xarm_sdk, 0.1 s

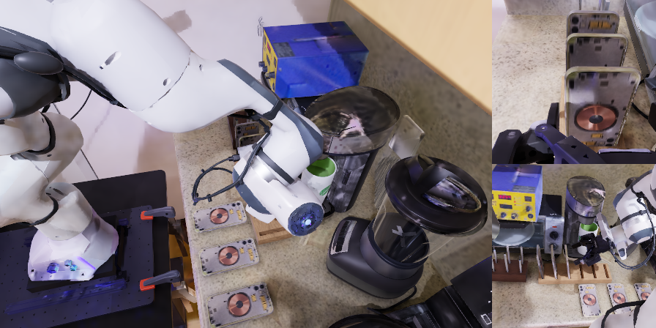R 488 77 128, 0 87 -50, 100 1 1, 84. Camera 324 -455 749, 15 65 -75, 97 -23 0
arm.set_servo_cartesian([487.6, 77.5, 128.5, 179.1, -60.0, 91.2])
arm.set_gripper_position(850)

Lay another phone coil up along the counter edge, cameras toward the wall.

arm.set_servo_cartesian([487.3, 73.9, 125.2, 179.7, -60.0, 90.9])
